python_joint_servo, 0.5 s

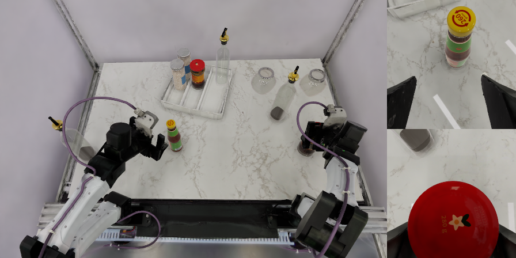R joints -32 59 29 -12 -28 -17, 274 -387 102, 81 5 -58, 2 -100 -7, 64. L joints -21 40 31 -20 11 8, 237 184 164, 73 -49 -49, -56 -83 -1, 84. Camera -174 0 949, 49 6 -87, 2 -100 -5
right.servo_j([-0.555, 1.022, 0.510, -0.205, -0.486, -0.293])
right.gripper.move(0.064)
left.servo_j([-0.364, 0.705, 0.545, -0.356, 0.195, 0.131])
left.gripper.move(0.084)

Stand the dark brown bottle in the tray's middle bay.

right.servo_j([-0.556, 0.991, 0.571, -0.204, -0.502, -0.290])
right.gripper.move(0.023)
left.servo_j([-0.513, 0.693, 0.506, -0.308, 0.023, 0.023])
left.gripper.move(0.085)
